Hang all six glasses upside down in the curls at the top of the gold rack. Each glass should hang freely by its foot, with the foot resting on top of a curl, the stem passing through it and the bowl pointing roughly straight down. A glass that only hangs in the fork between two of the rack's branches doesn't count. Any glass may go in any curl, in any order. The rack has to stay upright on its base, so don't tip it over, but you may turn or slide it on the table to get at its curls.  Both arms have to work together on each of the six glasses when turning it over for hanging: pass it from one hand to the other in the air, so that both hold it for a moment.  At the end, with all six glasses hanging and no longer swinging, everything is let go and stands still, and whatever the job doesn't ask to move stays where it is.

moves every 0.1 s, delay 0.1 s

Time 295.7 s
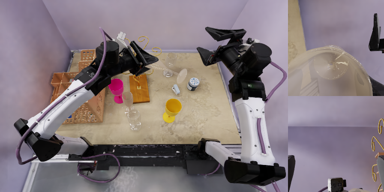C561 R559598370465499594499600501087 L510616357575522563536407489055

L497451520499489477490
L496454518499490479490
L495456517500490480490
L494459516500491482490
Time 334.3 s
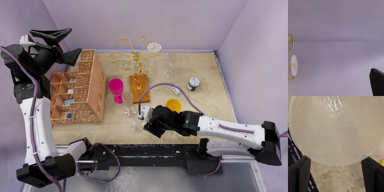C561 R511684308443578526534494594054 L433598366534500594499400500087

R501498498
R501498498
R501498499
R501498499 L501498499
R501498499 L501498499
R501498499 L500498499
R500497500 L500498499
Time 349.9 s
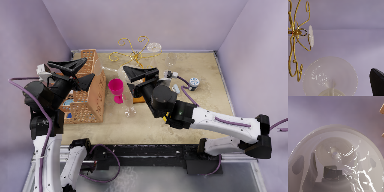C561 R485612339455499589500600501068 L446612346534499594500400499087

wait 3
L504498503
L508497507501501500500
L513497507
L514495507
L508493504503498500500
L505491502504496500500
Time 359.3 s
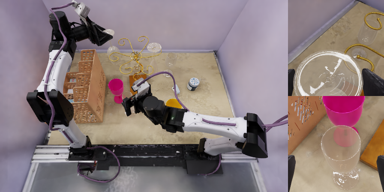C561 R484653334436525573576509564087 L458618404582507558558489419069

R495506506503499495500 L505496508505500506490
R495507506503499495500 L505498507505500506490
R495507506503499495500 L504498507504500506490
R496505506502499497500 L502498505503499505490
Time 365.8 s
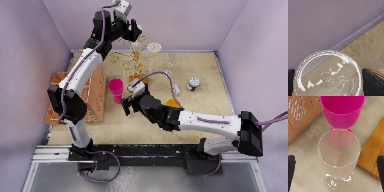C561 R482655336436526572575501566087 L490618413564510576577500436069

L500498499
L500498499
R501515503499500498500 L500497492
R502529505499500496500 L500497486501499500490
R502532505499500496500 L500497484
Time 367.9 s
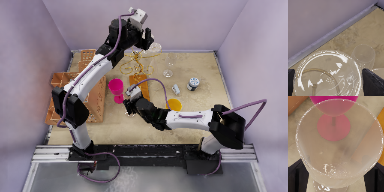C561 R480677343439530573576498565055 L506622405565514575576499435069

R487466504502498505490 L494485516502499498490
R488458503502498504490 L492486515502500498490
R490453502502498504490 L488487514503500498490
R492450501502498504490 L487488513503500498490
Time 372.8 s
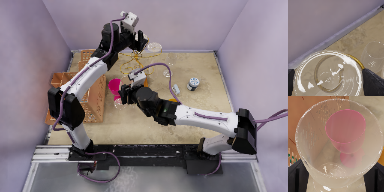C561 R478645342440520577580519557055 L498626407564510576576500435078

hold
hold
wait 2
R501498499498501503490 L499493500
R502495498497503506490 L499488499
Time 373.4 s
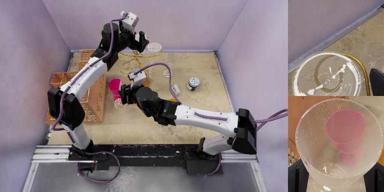C561 R478645342440520577580519557055 L498626406564510576576500435087

R503491498495504511490 L491480490499499497500
R505486497494506515490 L483476482497499495500
R505484497495506514490 L482482481495499495500
R506478498495507516490 L475487477492498491500
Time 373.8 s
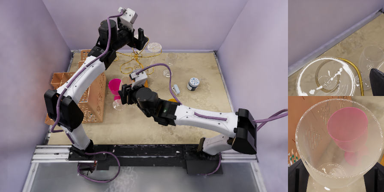C561 R478646342441520578580526554055 L496618403564507576577500436087

R506473498496507518490 L470498477487497487500
R506473498496507518490 L472512479484498486500
R506471499496507519490 L471517477482498484500
R506471499495508520490 L472517475481499481500
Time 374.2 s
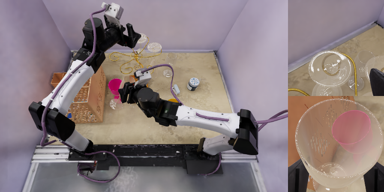C561 R479643342443517580579538548055 L486610395561503579579489440087

R506474499496507518490 L478518479483500483500
R506472499495507519490 L476514477483500481500
R506470499495507520490 L476513476483500480500
R506471499496507518490 L480516480484500482500
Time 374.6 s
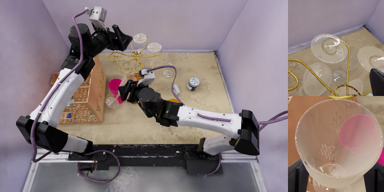C561 R480640342446515583576550541055 L477609387559502581578470445087

R506469500496507519490 L477514478484499481500
R506467500496508520490 L477514477484500480500
R506467500497507519490 L480518482485500482500
R507463501497507521490 L478517480484500481500
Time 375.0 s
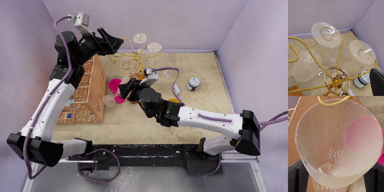C561 R480639343450514585573560533055 L468608379556500583573452451087

R507460501497507523490 L478516478484500479500
R507461501498506521490 L482519483485500482500
R508460502497507522490 L479518480484500480500
R508459502497507523490 L479517478484500479500
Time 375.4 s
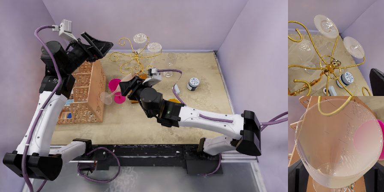C561 R481636343453511587566570527055 L460607370552498585565437458087

R508461502497506521490 L482521484484500481500
R510460502497507522490 L480521482483500480500
R511460503497507523490 L480520480482500478500
R510462503498506520490 L482524486482501481500
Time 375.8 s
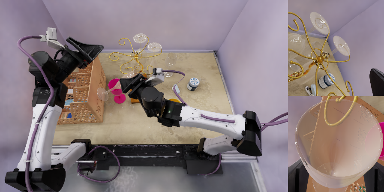C561 R482632344456509589557580520055 L452606362548494587555424465087

R512462503497507522490 L480524483481500479500
R513460505497507524490 L481523480481500476500
R516459506496508526490 L475527478479499473500
R517458507496508527490 L475526476479498471500
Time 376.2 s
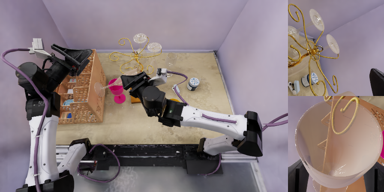C561 R484629345460507591546588514055 L444606354543494590542413474087

R514461505498506522490 L485522485482501476500
R515463505498506522490 L488522488482502476500
R515465506498506521490 L489523491483502477500
R515466506498506520490 L485526493482500477500
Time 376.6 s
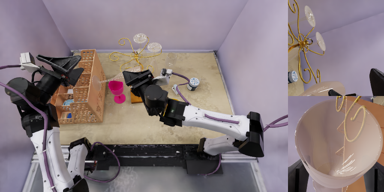C561 R485624346463505593532595508055 L439606344538492592526405481087

R517465506498507521490 L491524496483500477500
R517464506498507521490 L499521499485501478500
R517465505498506521490 L501521504485501480500
R515468504499505517490 L499521507487501484500
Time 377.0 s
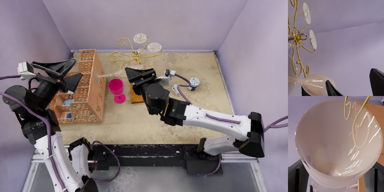C561 R487621347467503594519598503055 L438607340534493594512401489087

R514471504500504514490 L498520512489500488500
R512473503500504512490 L498520515490499490500
R512474503500503512490 L500519516491499492500
R512473503500504512490 L500519517492499493500
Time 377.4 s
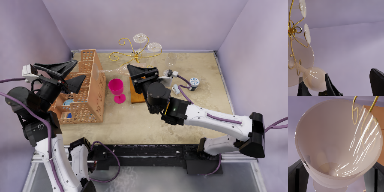C561 R489619348469502595510599501055 L440607339536494593505400492087

R512474502500503511490 L497519517492498494500
R511475502501503509490 L494520516492497495500
R510477501501502507490 L492519516492497495500
R510479501501502506490 L492520515492498495500
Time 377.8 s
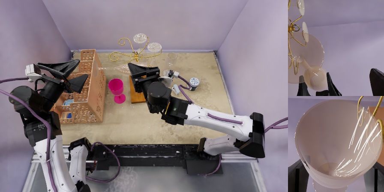C561 R489618348470502595505600500055 L442607340536494593504400492087

R509479501501502506490 L493519514492499495500
R509479501501502506490 L494520513492500495500
R509481501501502505490 L494518512493500496500
R506489500 L495513510495500497500
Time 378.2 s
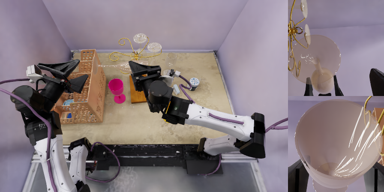C561 R491614349471500596501600500055 L441610342534496594502400495087

R503498500 L498506505497500498500
R498506500
R497508501499499497490 L501497498
R497507500 L501497498
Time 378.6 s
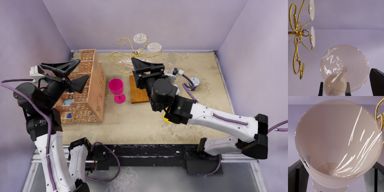C561 R493611349472498596498600501055 L440613344534500594499400500087

R497506500 L501497498
R497504500 L501497498
R497504500 L501497498
R497504500 L501498499
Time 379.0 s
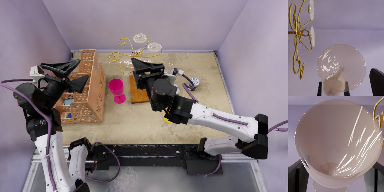C561 R493611349472499596498600501055 L440613344534500594499400500087

R497504500 L501498499
R497504500
R498504500
R498504501
R498504501
R498503500
R498503500
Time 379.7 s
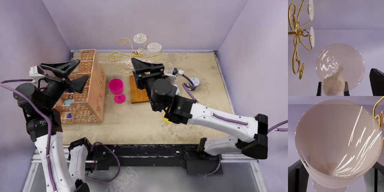C561 R492611349472499596499600501055 L440613344534499594499400500087

R499502500
hold
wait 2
L502495505502500502500
L505492510504501504500
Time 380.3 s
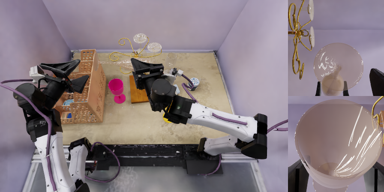C561 R492612349472499596499600501055 L440613344534499594499400500087

L504492510504500504500
L503492513505499505500
L502492513505498505500
L504490511506499505500
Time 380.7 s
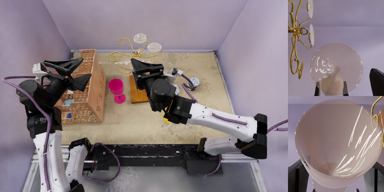C561 R492612349472499596499600500055 L442612346536500593500400500087

L504489510507499505500
L503490509506498505500
L504490507506498504500
L505490506505499504500
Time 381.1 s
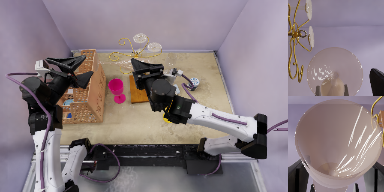C561 R492612349472499596499600500055 L445611348537499593502400498087

L503491506505499503500
L500492505505498503500
L498494505504498502500
L498494503504498502500
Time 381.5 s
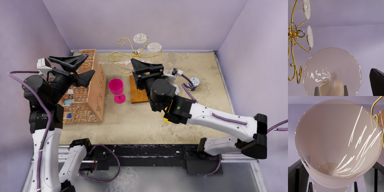C561 R492612349472499596499600500055 L446610349537498593503400497087

L499494503504499502500
L499494502504499502500
L499495502504500502500
L499497502
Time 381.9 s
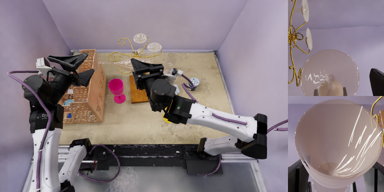C561 R492612349472499596499600500055 L446609349536497593504400495087

hold
hold
L501502499
L501502499
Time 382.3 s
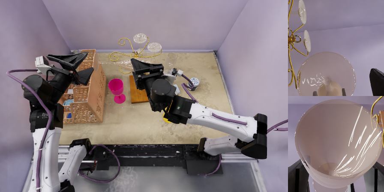C561 R492612349472499596499600500055 L446608350536495593506400492087

L501502499
L501502499
L501502499
L501502500
L500502500
L500502500
L500502500
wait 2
L500502500
L500502500
hold
L500502500
hold
L505504502498500500500
L509505504
L508505505
L507504505
L503504507498497500500
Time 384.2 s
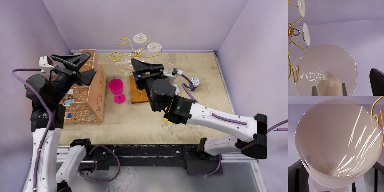C561 R492612349472499596499600501055 L450609349539495592505400492087

L504504507498497500500
L504504506498497500500
L503503506498497500500
L503502506499496500500
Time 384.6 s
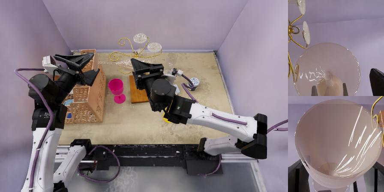C561 R492612349472499596499600501055 L452609349539496592505400494087

L504501505499497500500
L502501505500497500500
L498501505500496500500
L496501506500496501500
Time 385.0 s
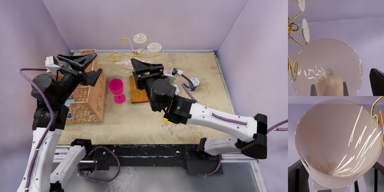C561 R492612349472499596499600501055 L454609349540496592504400494087

L497501505500497501500
L497501505
L498501504
L498501504
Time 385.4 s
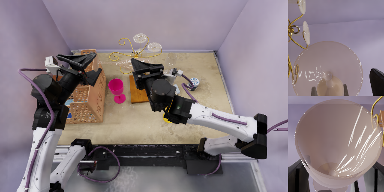C561 R492612349472499596499600501055 L454610350538496592505400494087

L499500503
hold
hold
L500498499
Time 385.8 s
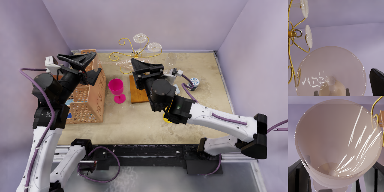C561 R492612349472499596499600501055 L453610351537497593505400495087

L500497499
L500497499
L500498499
L501497499
L501498499
L501498498
L500498499
L500498499
L501498499
L501498499
L501498499
L500498499
L500498499
L500498499
L500498499500500499467
L500498499500500500467
L500498500500500500476
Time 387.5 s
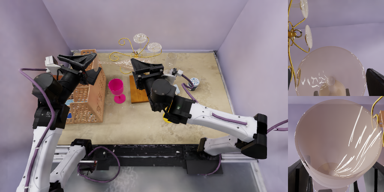C561 R492612349472499596499600501055 L453610351536497593506400495075

L500499500500500500485
L500499500500500500485
L500499500500500500485
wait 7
R500501500500500500533
R500500500500500500533
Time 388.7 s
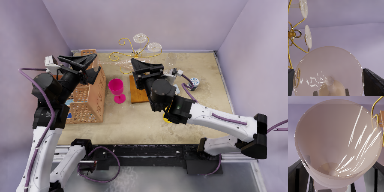C561 R492612349472499596499600501056 L453610351536497593506400494070

R500501500500500500529
R500502500
R500503500
R500503500
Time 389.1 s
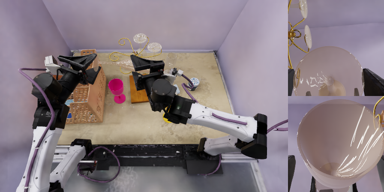C561 R492611349472498596498600501087 L453610351536497593506400494070

R500503500
R505503493 L497500500
R509503486 L493500500
R517502474 L490500500
R525496464 L486499500
R527494464 L488499499
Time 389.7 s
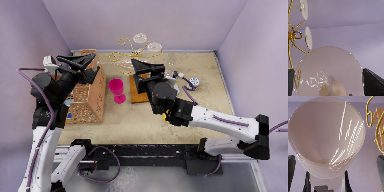C561 R493614345471499596500600501087 L451610351536497593506400494070

R532499467500502497500 L488498499
R533508470500501492500 L487498499
R532517471500499487500 L485498500499502501490
R530522475501496481500 L478491503500504506490
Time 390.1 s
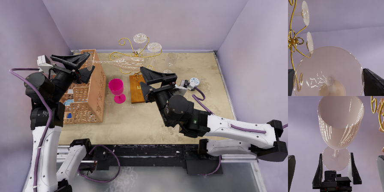C561 R502612333468498595497600501087 L446609352534497594507400494070

R528525481503494476500 L473484505501506512490
R519525489503495477500 L478486504501506512490
R515530491503493474500 L481488505501508516490
R511533492503490472500 L485492503500511519490
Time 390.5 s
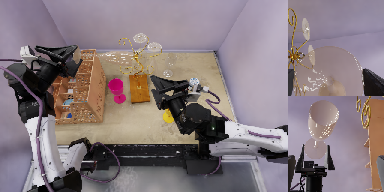C561 R511615328465499594509600504087 L436603355534498594515401493070

R512537493503488468500 L481488505501511523490
R515537494504487467500 L477485506503510525490
R515537495504486467500 L482495508502511524490
R513540494504485466500 L485502508501511524490
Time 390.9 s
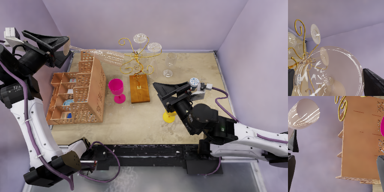C561 R516621327457505590529595509087 L428595359540503592534407488070

R512542494504484466500 L490509509500510523490
R512542493504484466500 L493513510500510523490
R512541493504483466500 L498518511500509523490
R512540492503483467500 L502522513501508524490
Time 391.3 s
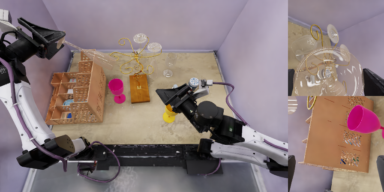C561 R521630327449514585551584517087 L424593364546510588554418481070

R513539493503483467500 L507525515501508524490
R514540493503483468500 L510526518501507524490
R515539493503482468500 L511526522501505525490
R516538492503482469500 L512527526501503525490
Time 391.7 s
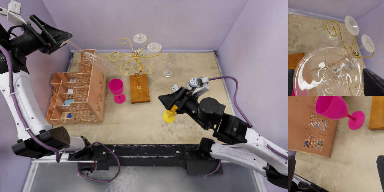C561 R526639327445526579569567526087 L426597370551518584569433473070

R516536492503482470500 L516527530502502525490
R516536492503481470500 L518527533502500525490
R511527493503485477500 L510521524502499519490
R511525494503485479500 L511520525502497518490
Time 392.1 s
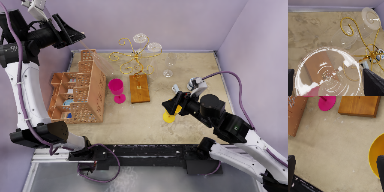C561 R532648326444538573580547537087 L435603379551526582580451466070

R511524494503485479500 L512519525503496518490
R512522496502487481500 L513516524504496517490
R514523498502488481500 L519516528505497518490
R514524497502487480500 L517515532507496519490
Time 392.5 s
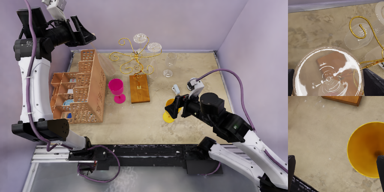C561 R535654326443546568582533546087 L442609385548533581586464464070

R514522497502488482500 L514513531508495517490
R513521497502487482500 L514511530508496516490
R512518498502488484500 L510508526508495515490
R511517498501489485500 L507507524508495513490
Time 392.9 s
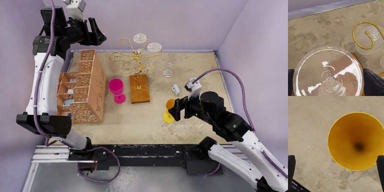C561 R540659326445553565582519554087 L450614392543537583590479463070

R509516498501490487500 L506507521507495512490
R507514498500492489500 L505506518506496510490
R505511498500493492500 L502504514505497507490
R505509498500494493500 L500505512504497506490
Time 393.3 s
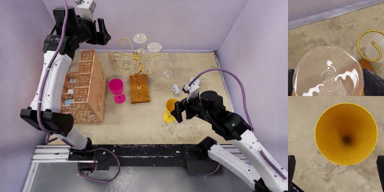C561 R542663326447558562580510559087 L453615397537537585593490464070

R505509499500495493500 L500505511503497505490
R505509499500495493500 L502506511503497506490
R505510499500495492500 L505507511503498505490
R506510499499495492500 L505507511503498505490
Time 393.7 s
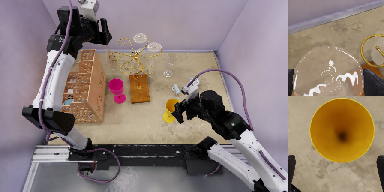C561 R543664326448560561578505562087 L454616399534536587594494465070

R505509499499495493500 L503505510503498505490
R504507499499496495500 L500504508502498504490
R502505499499497497500 L498505507502499503490
R501504498499497498500 L497503505
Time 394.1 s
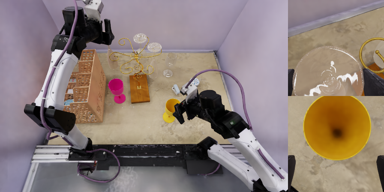C561 R545666326449562560577501564087 L456617400533537587594497465070

R501504498 L498501504
R501503498 L499501503
R501503498 L499502503
R500502499 L498503503
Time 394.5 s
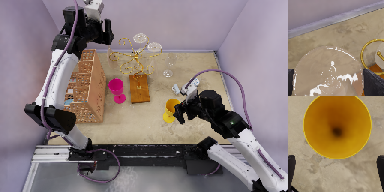C561 R545666326449563559576501565087 L456617401533536587594499465070

L498504502
L499503500
hold
hold
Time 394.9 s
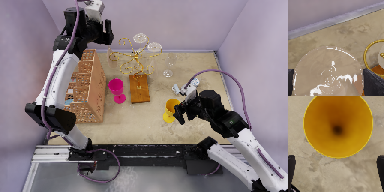C561 R545667326449564558575501566087 L456618402532536588594500466070

L500498499
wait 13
R500506501502501500500 L507496492500499499490
R499512503503501501500 L515492485500498497490
R499522504 L525492482500498497490
R499526506503501501500 L530492481500499497490
